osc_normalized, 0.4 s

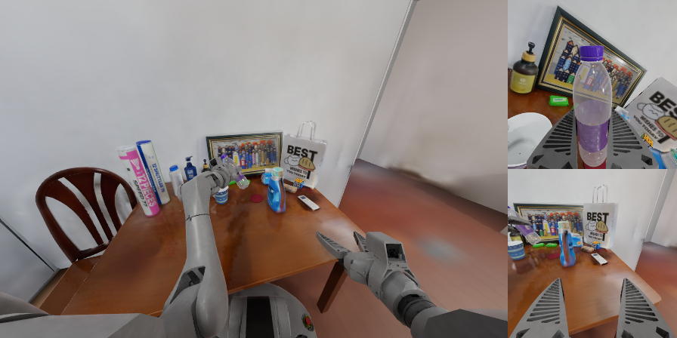R 207 -268 167, 92 -2 -39, -2 -100 1, 119. L 605 122 199, 92 -20 -35, 1 -86 51, 67. Base. Camera -123 24 592, 89 -1 -46, -1 -100 1

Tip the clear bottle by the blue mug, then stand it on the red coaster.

[0.000, 0.000, 0.000, 0.000, 0.000, 0.000, -0.98, 0.030, -0.001, 0.022, -0.483, 0.101, 0.179, 0.06, 0.000, 0.000, 0.000]
